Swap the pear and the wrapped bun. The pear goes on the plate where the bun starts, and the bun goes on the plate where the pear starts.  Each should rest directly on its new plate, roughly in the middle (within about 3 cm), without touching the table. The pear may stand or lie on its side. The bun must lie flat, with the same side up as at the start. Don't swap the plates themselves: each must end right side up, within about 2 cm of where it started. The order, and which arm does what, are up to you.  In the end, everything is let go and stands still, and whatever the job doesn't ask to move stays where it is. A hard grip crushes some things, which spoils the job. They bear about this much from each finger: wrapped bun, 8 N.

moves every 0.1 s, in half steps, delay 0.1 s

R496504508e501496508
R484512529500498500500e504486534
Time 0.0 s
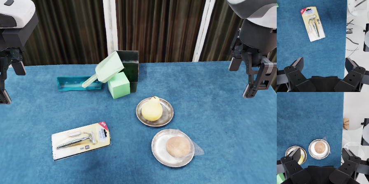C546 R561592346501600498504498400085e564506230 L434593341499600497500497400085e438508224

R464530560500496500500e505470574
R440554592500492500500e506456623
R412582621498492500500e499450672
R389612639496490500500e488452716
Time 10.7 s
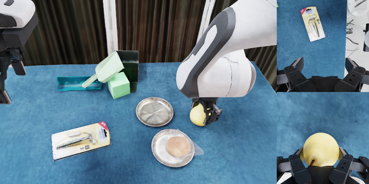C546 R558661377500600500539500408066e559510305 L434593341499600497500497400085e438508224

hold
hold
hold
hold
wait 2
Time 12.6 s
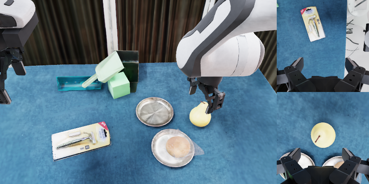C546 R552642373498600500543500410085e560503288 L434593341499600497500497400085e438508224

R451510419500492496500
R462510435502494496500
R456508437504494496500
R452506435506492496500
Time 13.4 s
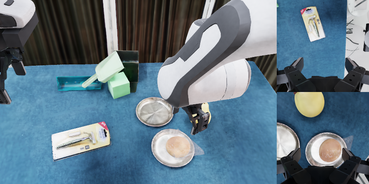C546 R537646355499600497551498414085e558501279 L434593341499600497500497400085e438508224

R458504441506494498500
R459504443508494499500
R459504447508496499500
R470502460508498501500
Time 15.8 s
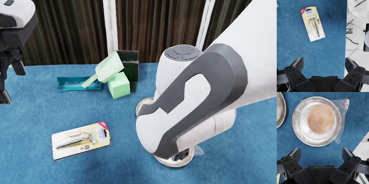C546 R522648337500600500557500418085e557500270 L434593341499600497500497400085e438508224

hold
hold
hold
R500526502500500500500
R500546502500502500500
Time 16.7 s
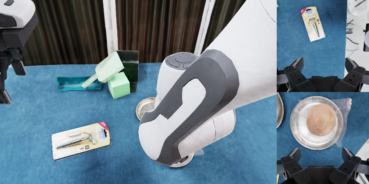C546 R523654337500600501557501418085e554501277 L434593341499600497500497400085e438508224

R496548502
R496542504
R496536508
R495532510
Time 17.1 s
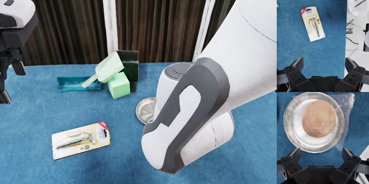C546 R523659336500600501557501418085e552502283 L434593341499600497500497400085e438508224

R497530512
R497530512
R499526512
R497522512
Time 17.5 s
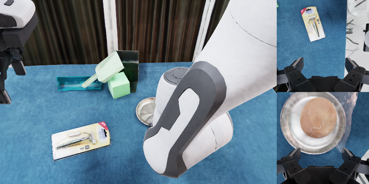C546 R523662336500600501557501418085e551503287 L434593341499600497500497400085e438508224

R497516512
R497512512
R497510512
R497510510
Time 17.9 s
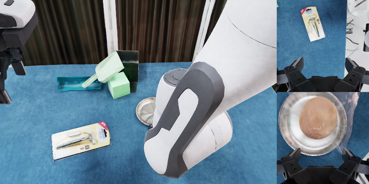C546 R523663337500600501557501418085e551504289 L434593341499600497500497400085e438508224

R498510508
R496508504
R496506502
R496502500
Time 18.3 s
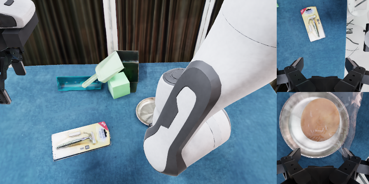C546 R522664338500600500557500418085e550505291 L434593341499600497500497400085e438508224

hold
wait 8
R510498505
R519498509
R527500514
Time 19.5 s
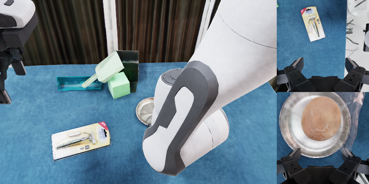C546 R522664338500600500556500417085e550505292 L434593341499600497500497400085e438508224

R531500516
R531500516
R531500516
R523500511
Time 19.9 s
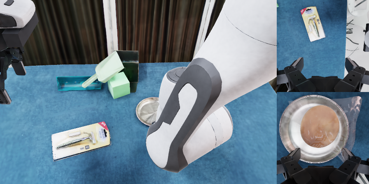C546 R526664340500600500554500416085e551505292 L434593341499600497500497400085e438508224

R521500511
R519500511
R517500511
R519500513
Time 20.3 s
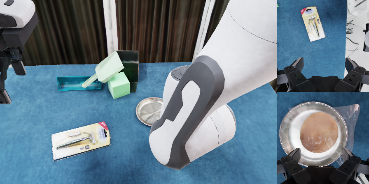C546 R528664341500600500555500416085e552505292 L434593341499600497500497400085e438508224

R521500513
R519500513
R515500511
R509500509
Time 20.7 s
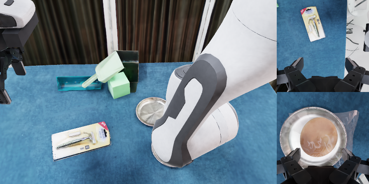C546 R530664342500600500555500416085e552505292 L434593341499600497500497400085e438508224

R508502506
R506502504
R506502504
R504502502
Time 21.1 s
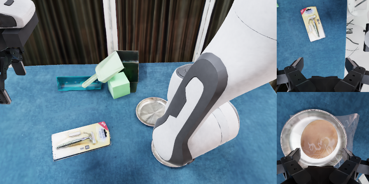C546 R531664342500600501556500417085e553505293 L434593341499600497500497400085e438508224

hold
hold
R496502500
R496502498
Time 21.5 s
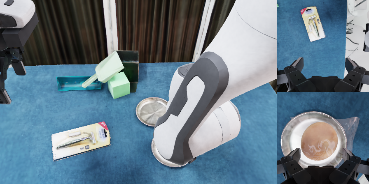C546 R531664343500600501557501418085e553505293 L434593341499600497500497400085e438508224

R496502498
R496502498
hold
hold
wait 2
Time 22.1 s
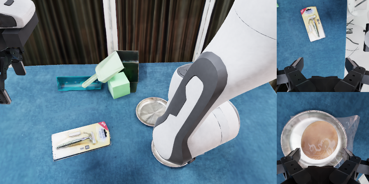C546 R531664342500600500557500418085e553505293 L434593341499600497500497400085e438508224

hold
hold
R500500500500502500489
R500498500500502500489
R500498500500502500492
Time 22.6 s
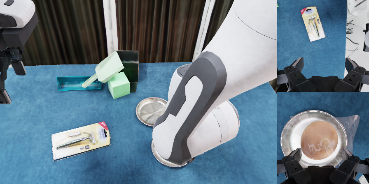C546 R530664343500600500556501417074e553505293 L434593341499600497500497400085e438508224

R502498498
R502494496
R502492496
R502474496
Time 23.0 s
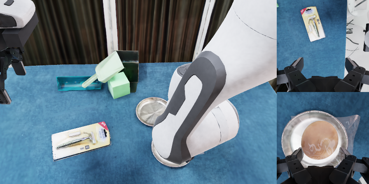C546 R530664343499600500556501417074e553505292 L434593341499600497500497400085e438508224

R502456498
R502440498
R504426502
R506438500
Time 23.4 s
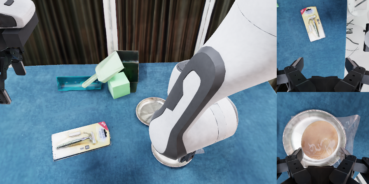C546 R530659343499600499555499417074e554503287 L434593341499600497500497400085e438508224

R506454498
R508472495
R511484491
R511490489
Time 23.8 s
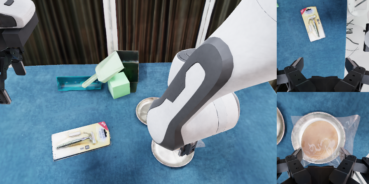C546 R530655344499600500556500417074e555501282 L434593341499600497500497400085e438508224

R509492491
R508490493
R506492496
R504494498
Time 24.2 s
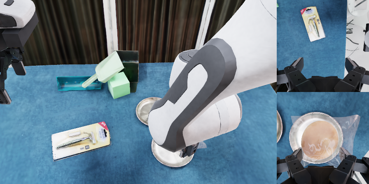C546 R531655343500600500556500417074e555501280 L434593341499600497500497400085e438508224

hold
hold
hold
hold
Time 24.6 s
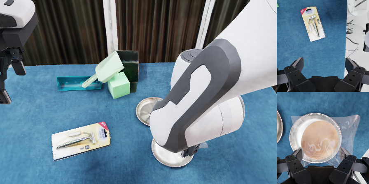C546 R531654343500600501556501417074e555501280 L434593341499600497500497400085e438508224

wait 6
R489502523
R479502547
R467500574
R460502594
R469506578
R469510582
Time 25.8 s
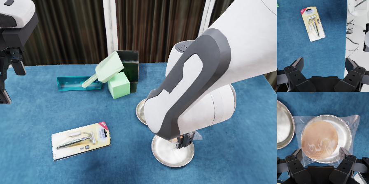C546 R526653353498600501556502417074e554502285 L434593341499600497500497400085e438508224

R469510584500500498500
R476510571
R473508578
R471508584
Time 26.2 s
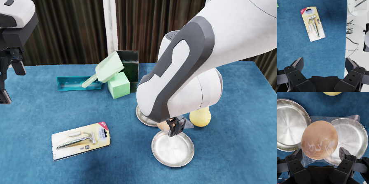C546 R522653361498600501557502418074e553504291 L434593341499600497500497400085e438508224

R478508571
R475508581502504498500
R475510583
R479508573
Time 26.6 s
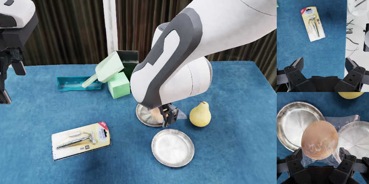C546 R518653372496600502557503418074e551507298 L434593341499600497500497400085e438508224

R482520567
R484530557
R489536549500504494500
R491534540500504494500
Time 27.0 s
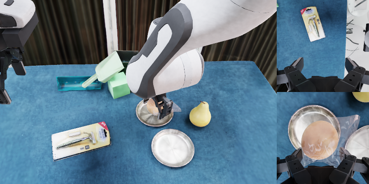C546 R515655378496600502557503418074e550510303 L434593341499600497500497400085e438508224

R494534530502504494500
R496530524
R497528518
R497526518
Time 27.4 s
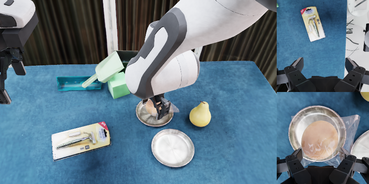C546 R515659379497600500557502418074e549513307 L434593341499600497500497400085e438508224

R497526518504502496500
R497526520506502496500
R497524520506502498500
R497518520506502498500
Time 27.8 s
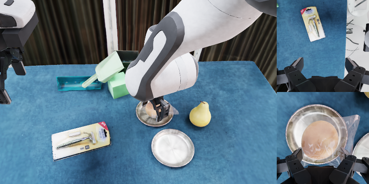C546 R515662379497600500557501418074e549514309 L434593341499600497500497400085e438508224

R497512518506502496500
R497508518506502496500
R497506518506502496500
R497506518506502496500
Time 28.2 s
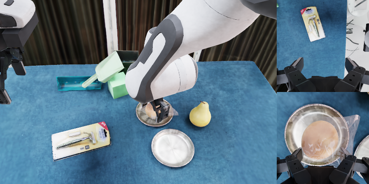C546 R515663380497600500557502418074e548515310 L434593341499600497500497400085e438508224

R497506514
R498504508
R498504504
hold
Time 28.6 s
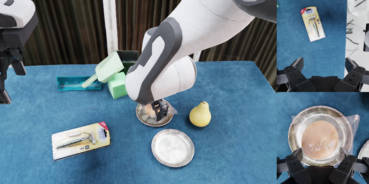C546 R514663382499600502556503417074e547516311 L434593341499600497500497400085e438508224

hold
hold
hold
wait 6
R500498498500500500511
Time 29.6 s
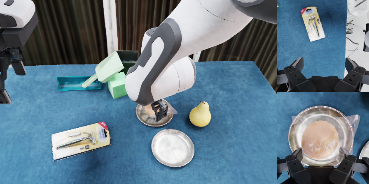C546 R514664382499600502556503417074e547516311 L434593341499600497500497400085e438508224

R500498498500500500511
R498498498500500500508
R496498496
R487496489
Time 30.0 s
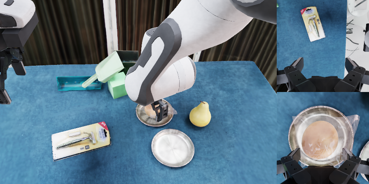C546 R514664381499600502556503417085e546516311 L434593341499600497500497400085e438508224

R475494484
R465492478
R462490474
R465452476
R473416476
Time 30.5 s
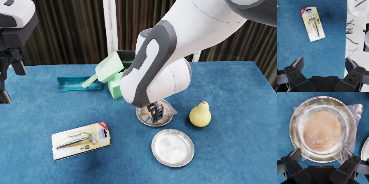C546 R508662380498600503557503418085e546514308 L434593341499600497500497400085e438508224

R497384478
R519366477
R554394475
R582432471494504502500
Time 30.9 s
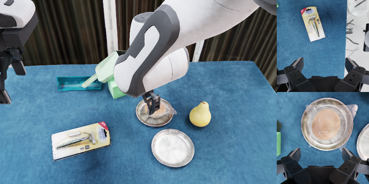C546 R508647381500600505556504417085e548510301 L434593341499600497500497400085e438508224

R578472469492500501500
R588496469492498501500
R590504474492498501500
R570502474494498504500
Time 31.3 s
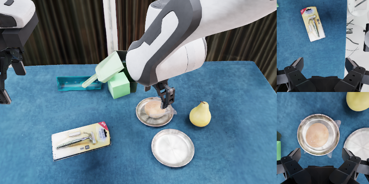C546 R522644379501600503555502417085e553506295 L434593341499600497500497400085e438508224

R575498479494498504500
R579494481496496504500
R565492482496496504500
R573492481
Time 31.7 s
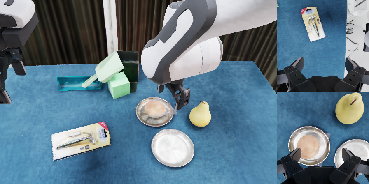C546 R533644379501600502555501417085e555505294 L434593341499600497500497400085e438508224

R579494481
R563494480
R569494480
R565494480
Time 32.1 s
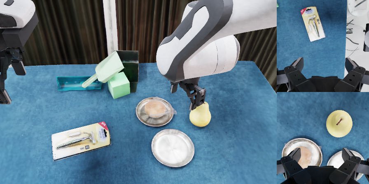C546 R543644379502600501555500417085e558504293 L434593341499600497500497400085e438508224

R561494482
R543496481
R535496482
R529496484
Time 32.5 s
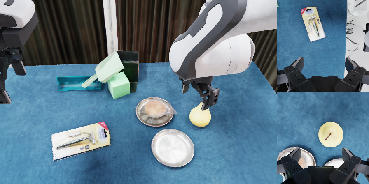C546 R552644379502600501555500417085e560504292 L434593341499600497500497400085e438508224

R527496484
R527496486
R525496486498498504500
R521496485
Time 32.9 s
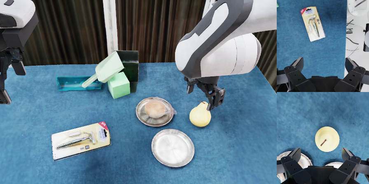C546 R555644379502600501555500417085e560504292 L434593341499600497500497400085e438508224

R519496485
R519496483
R517496483
R511496483
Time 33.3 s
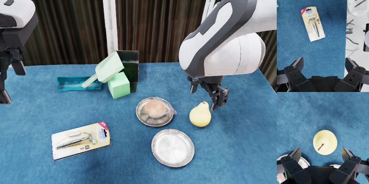C546 R558644379502600501555500416085e561504292 L434593341499600497500497400085e438508224

R507496484
R503496484
R501496484
R501496484
R501496484
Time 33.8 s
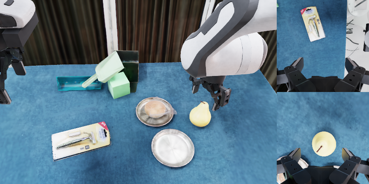C546 R559644378502600501555500417085e561504291 L434593341499600497500497400085e438508224

R501496484
R501496488
R499496492
R498498496
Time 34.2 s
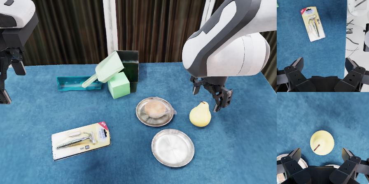C546 R559644377500600500556500417085e561503290 L434593341499600497500497400085e438508224

hold
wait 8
R496526502
R496550500
R496574500
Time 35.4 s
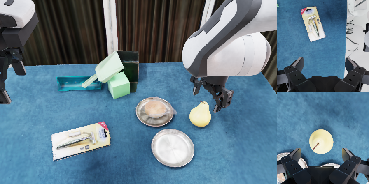C546 R559645376500600499556499417085e561504292 L434593341499600497500497400085e438508224

R498590504
R498598506
R499600508
R499578510
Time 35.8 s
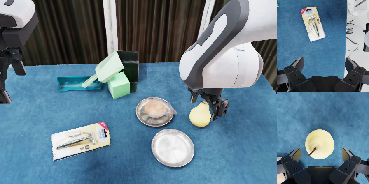C546 R558656375500600498556499417085e561507299 L434593341499600497500497400085e438508224

R499556512
R499530516504500500460
R499512520504500500460
R499502520504500500460
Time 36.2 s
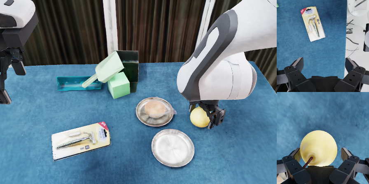C546 R558663374500600498556498417071e560510305 L434593341499600497500497400085e438508224

R501500520504500500460
R497468512504500500460
R494436508504500500460
R475428484504500500460
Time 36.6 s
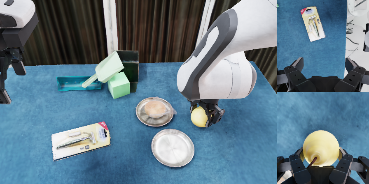C546 R558660375500600499556499417065e560509302 L434593341499600497500497400085e438508224

R456426461
R449442449
R440462430
R437478422
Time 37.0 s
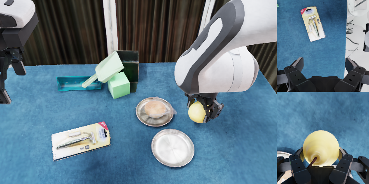C546 R552653371499600500557500418065e559505295 L434593341499600497500497400085e438508224

R446488430
R444490430
R442490432
R450490443504504498490
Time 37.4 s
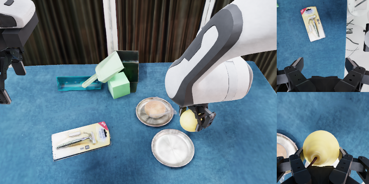C546 R543652361500600497557498418065e558503288 L434593341499600497500497400085e438508224

R448494441506504498490
R449498445506504498490
R451502447506504500490
R464500462506504500490
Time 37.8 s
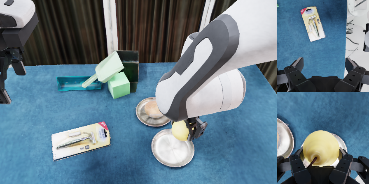C546 R536653352500600497558497418065e557502284 L434593341499600497500497400085e438508224

R475510476506504500490
R485518487508506501490
R488524493508506501490
R488528493506504500490
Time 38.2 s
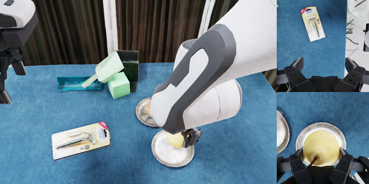C546 R533654349500600498557498418065e556502284 L434593341499600497500497400085e438508224

R488530495
R486528497
R486528499
R486526499
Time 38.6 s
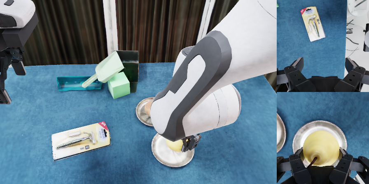C546 R533658347500600498557499418065e555503287 L434593341499600497500497400085e438508224

R488524499
R490518501
R490512503
R492508505
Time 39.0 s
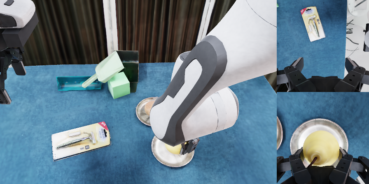C546 R532660347500600498557498418065e554504289 L434593341499600497500497400085e438508224

R492506505
R492504505
R492504505
R494504504
